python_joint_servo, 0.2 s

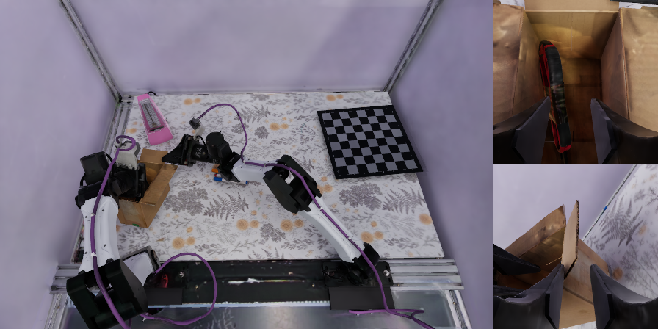R joints 50 152 110 41 -28 59, 360 288 113, 22 98 -1, 49 -12 -86, 29. L joints 22 58 41 -36 23 24, 252 357 133, 67 -15 -72, -18 -98 4, 41. Camera -169 14 958, 51 1 -86, 0 -100 -1
right.servo_j([0.872, 2.661, 1.927, 0.710, -0.482, 1.037])
right.gripper.move(0.029)
left.servo_j([0.390, 1.011, 0.717, -0.620, 0.407, 0.424])
left.gripper.move(0.041)

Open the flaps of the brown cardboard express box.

right.servo_j([0.832, 2.505, 1.685, 0.828, -0.489, 1.003])
right.gripper.move(0.028)
left.servo_j([0.423, 0.973, 0.869, -0.808, 0.431, 0.455])
left.gripper.move(0.051)
